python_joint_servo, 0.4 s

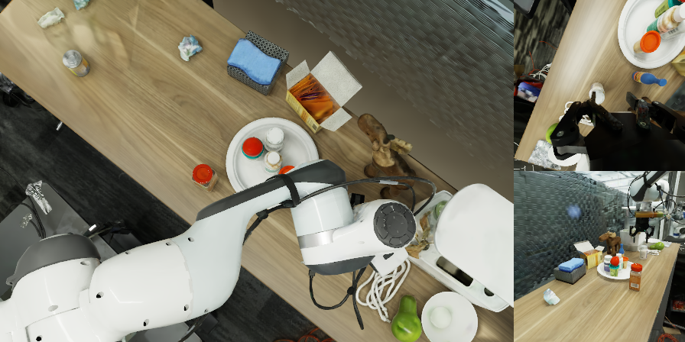R joints -12 31 -15 -89 10 115 22, 620 -276 114, -4 7 -100, 80 61 1, 67. Camera 451 -186 1212, 11 11 -99, 72 -69 0
arm.servo_j([-0.217, 0.540, -0.266, -1.551, 0.179, 2.014, 0.383])
arm.gripper.move(0.067)

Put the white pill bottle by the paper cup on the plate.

arm.servo_j([-0.226, 0.513, -0.289, -1.627, 0.142, 2.118, 0.345])
